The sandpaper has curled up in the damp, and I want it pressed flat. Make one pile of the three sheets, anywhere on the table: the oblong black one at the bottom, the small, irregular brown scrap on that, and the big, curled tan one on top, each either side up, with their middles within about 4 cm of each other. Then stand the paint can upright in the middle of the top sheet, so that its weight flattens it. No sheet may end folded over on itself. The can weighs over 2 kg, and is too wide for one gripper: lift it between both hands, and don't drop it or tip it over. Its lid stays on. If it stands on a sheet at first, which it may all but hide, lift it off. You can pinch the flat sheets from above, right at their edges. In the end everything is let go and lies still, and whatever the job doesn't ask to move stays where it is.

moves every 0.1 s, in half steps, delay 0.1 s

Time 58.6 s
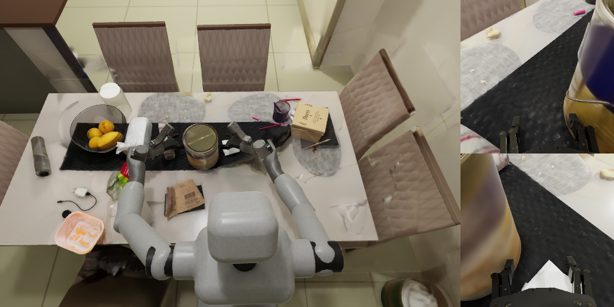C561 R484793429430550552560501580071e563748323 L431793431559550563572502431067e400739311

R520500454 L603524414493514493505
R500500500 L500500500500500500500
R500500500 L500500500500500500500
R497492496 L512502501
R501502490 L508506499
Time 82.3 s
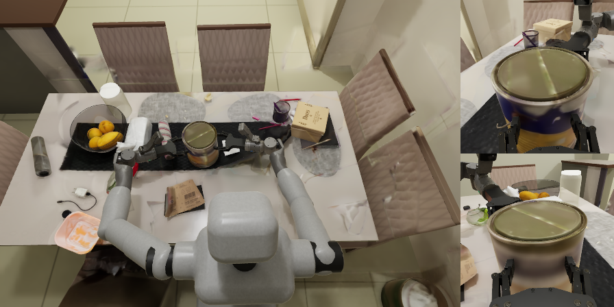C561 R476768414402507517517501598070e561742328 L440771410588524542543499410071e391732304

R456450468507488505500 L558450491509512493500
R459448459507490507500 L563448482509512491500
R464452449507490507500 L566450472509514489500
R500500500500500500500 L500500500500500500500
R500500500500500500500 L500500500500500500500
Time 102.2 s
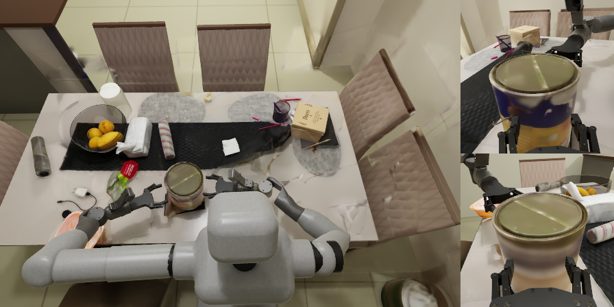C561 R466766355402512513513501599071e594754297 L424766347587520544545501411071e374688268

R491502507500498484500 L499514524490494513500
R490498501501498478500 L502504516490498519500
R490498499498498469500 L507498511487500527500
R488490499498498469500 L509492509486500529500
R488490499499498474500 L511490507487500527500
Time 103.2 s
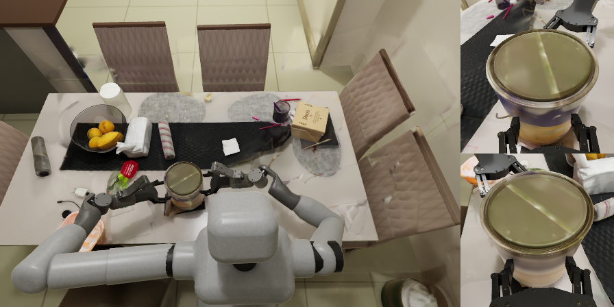C561 R463766357410543511512501599071e590750309 L425768351576551541548500412071e376678264

R491494489502496502500 L510494501502502498500
R491494489 L510494501
R493496489 L508494501
R493496489 L508494501
R493496489 L510496501
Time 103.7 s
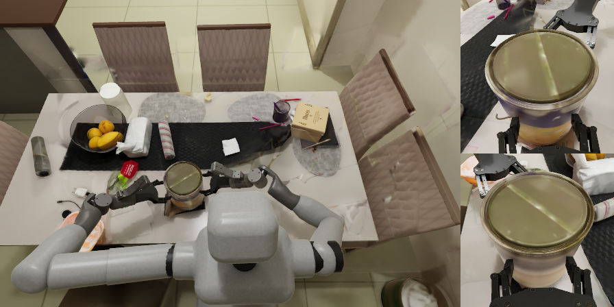C561 R462766357410543511512500599072e589750309 L426768351576551541548500412073e376678264

R493496489 L510496501
R493496491 L510494501
R493496491 L510494501
R493496491 L510496501
R493496491 L510496501
R493496491 L510494501
R493496491 L510494501
R493496491 L510496501
R493496491 L510496501
R490490487499496506493 L514492502503504494493
R484482484501496508493 L520488500505504493493
R480476479501494512495 L526484501507504489495
R477470477500492514500 L532480502508506487500
R475466473502492518500 L538478503510508483500
R472462468501492522500 L542474503512508481500
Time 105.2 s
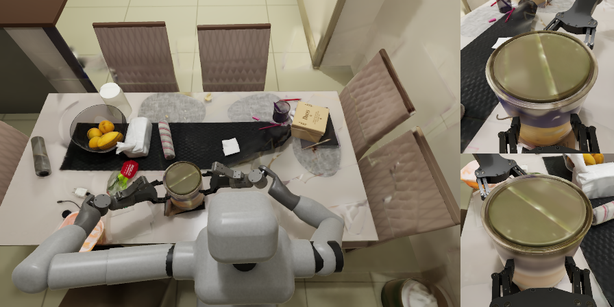C561 R462765358409539511512500599070e590751308 L425768351577547542548500412070e376680264

R472456468501490522506 L544470501513508479506
R472450466501490522500 L544462501513510479500
R472446464501490522500 L542458499513510479500
R472444462501490522500 L541454495512510481500
R500500500500500500500 L500500500500500500500
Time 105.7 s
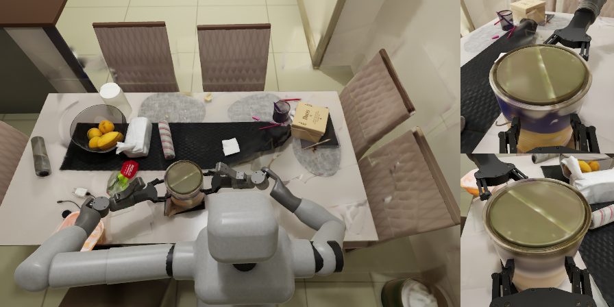C561 R463765359407534513513499599070e591752305 L427764352582537544547500412070e375682265

R500500500500500500500 L500500500500500500500
R487496492 L505506505
R491498493 L506506503
R493498491 L508504499
R493498489 L508502497
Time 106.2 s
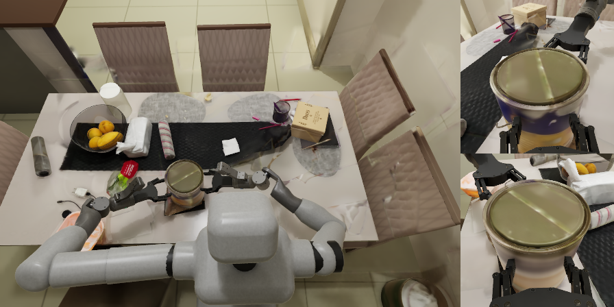C561 R463766360406532514514499599067e591752304 L427764353582535545548501412067e375683265

R493498491 L508500497
R500498486499498506514 L506502499500502498514
R504496482497498512505 L504504500499502496505
R504496484499500522500 L500510502501504494500
R503496490502502531500 L496514501503504494500
R503504494502502532500 L498516502503504492500
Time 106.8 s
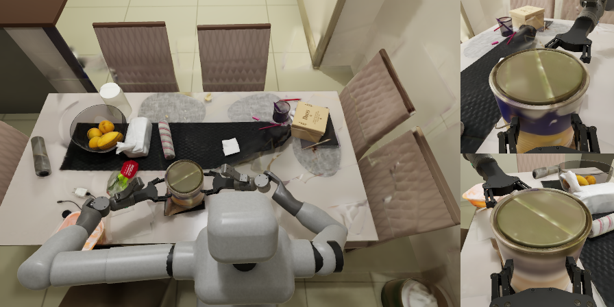C561 R464764357402517513514499599072e591754300 L427765353584532543546500411072e374686266

R500506496502502531500 L500518502503504492500
R498504500502502531500 L500518502503504492500
R498504498502502532500 L500518502501502494500
R498504500502502531500 L501518504501502494500
R496506500501502526500 L503514504503504494500
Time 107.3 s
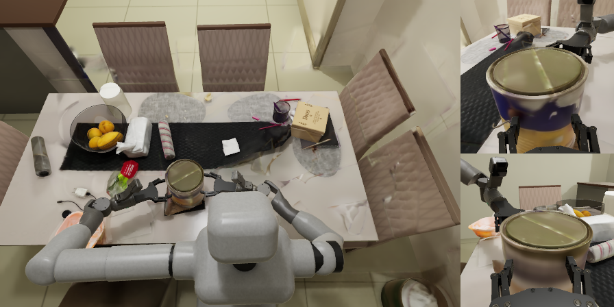C561 R464763357401490514514499599072e588758294 L427768354587526542543500410072e373692269

R494506501500502514500 L508510503
R490506499 L510506501
R489504495 L512502499
R489502493 L516500498
R487500488498496500500 L519498494499504496500
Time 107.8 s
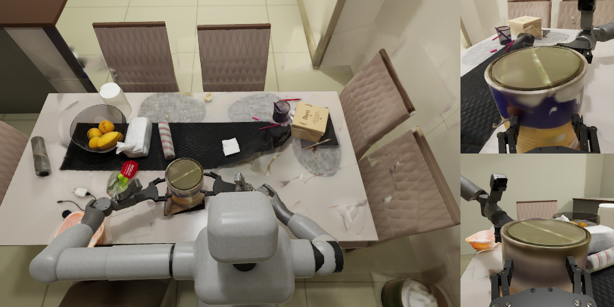C561 R464763358403481517517500599073e584761293 L427770355587525542543501410073e373695270

R486498484 L521496493499504496500
R486498482 L519498492500506496500
R488498484 L519498492500506496500
R488498484 L519498492500506496500
R488498484 L521498493
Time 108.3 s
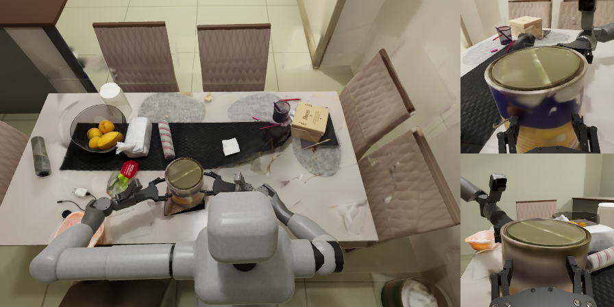C561 R463763358403481517517501599073e584761293 L427770355587524542543500410073e373695270

R488498484 L521498493
R488498482 L521498493
R488498482 L521498493
R488498484 L521498493
R488500484 L521498493
R488500482 L521498493
R488498482 L521498493
R488498484 L521498493
R488500484 L521498493
R487498490500494500493 L518498498500504498493
R488496497500494500493 L517500506500506498493
R483488490502494502494 L522496503500506496494
R477480477501494504500 L529492495501508494500
R472472468503492504500 L533488490503508492500
